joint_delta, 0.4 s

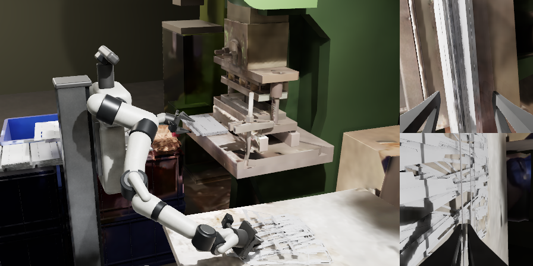R joints 26 57 35 -72 -32 -55 -10, 352 -554 53, 88 19 -43, 46 -12 88, 6. L joints 34 32 39 -132 -40 -35 -34, 437 288 175, 88 -37 -30, -28 11 -95, 56. Camera -335 -1691 915, 36 87 -34, 92 -38 0

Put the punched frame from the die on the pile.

R511525491488578525375507 L500500500500500500500501
